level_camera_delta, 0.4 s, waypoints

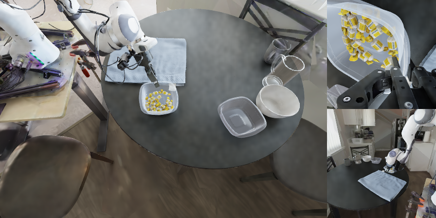R -28 616 449, 40 81 -43, -10 50 86, 16. Camera 659, 1 89 45, 100 -1 0

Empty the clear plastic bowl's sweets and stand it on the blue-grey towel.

R500480500499500501484
